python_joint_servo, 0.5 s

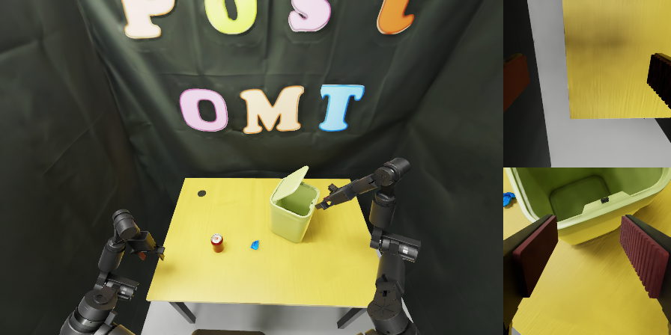R joints -44 50 125 -105 65 138 -7, 537 -339 364, 35 30 -88, 65 -76 0, 50. L joints 51 72 -96 -112 -48 142 -49, 369 459 127, -2 -2 -100, -1 -100 2, 86. Camera -84 -62 1216, 70 4 -71, 3 -100 -3
right.servo_j([-0.770, 0.869, 2.188, -1.834, 1.130, 2.400, -0.117])
right.gripper.move(0.050)
left.servo_j([0.899, 1.263, -1.673, -1.962, -0.845, 2.470, -0.858])
left.gripper.move(0.086)

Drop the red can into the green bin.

right.servo_j([-0.775, 0.869, 2.188, -1.835, 1.133, 2.397, -0.117])
right.gripper.move(0.085)
left.servo_j([0.894, 1.265, -1.669, -1.958, -0.845, 2.470, -0.860])
